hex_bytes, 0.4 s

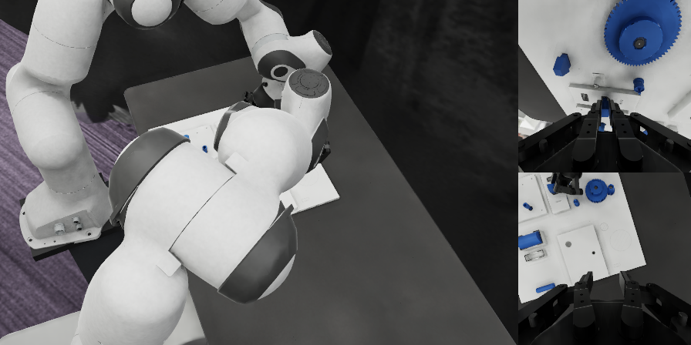R 78 979 743, -1 98 21, 100 0 8, 40. L -53 1092 951, -59 80 -8, 34 16 -92, 11. Camera 1140, 0 80 59, 100 0 0

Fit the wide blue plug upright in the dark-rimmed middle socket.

80080080080080080087F7F77ED8157BF852809FFF
